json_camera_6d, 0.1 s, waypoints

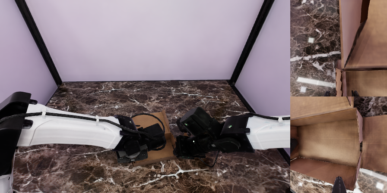R 113 206 555, -45 48 75, 89 23 39, 0. L -52 221 590, -7 42 91, 99 -11 13, 25. Camera 580, -1 -76 -65
{"right": {"position": [0.113, 0.206, 0.555], "rotation": [-0.013, -0.847, 0.531, 0.894, 0.228, 0.386], "gripper": 0.000}, "left": {"position": [-0.052, 0.221, 0.590], "rotation": [-0.155, -0.902, 0.404, 0.985, -0.110, 0.132], "gripper": 0.025}}

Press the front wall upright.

{"right": {"position": [0.113, 0.214, 0.558], "rotation": [-0.024, -0.834, 0.551, 0.895, 0.228, 0.383], "gripper": 0.000}, "left": {"position": [-0.052, 0.222, 0.590], "rotation": [-0.146, -0.901, 0.409, 0.987, -0.102, 0.128], "gripper": 0.026}}
